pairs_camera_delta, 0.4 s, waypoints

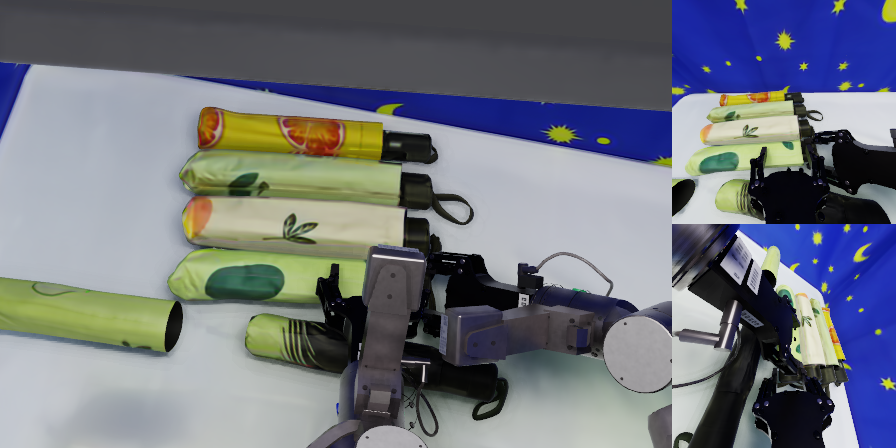R 89 68 988, -74 -13 66, 7 -99 -12, 41. L 37 57 959, 4 -58 81, 99 11 3, 70. Camera 969, 0 -39 -92

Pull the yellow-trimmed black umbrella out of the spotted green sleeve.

R: position x=+9 y=+1 z=+0 rotation rx=+0.2 ry=-0.4 rz=+0.2 grip=-41 | L: position x=-28 y=+0 z=+7 rotation rx=-0.1 ry=+0.0 rz=+0.2
